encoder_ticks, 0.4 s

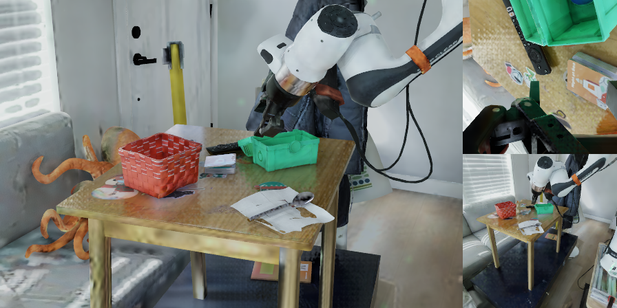R joints 0 -7 7 -129 -58 139 25, 610 -15 123, 52 -49 -70, -19 73 -65, 58. Camera 300 1217 486, 27 -90 -33, -96 -29 0
2050,1965,2128,580,1394,3635,2334,58

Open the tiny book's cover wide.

2043,2037,2123,586,1203,3740,2271,58
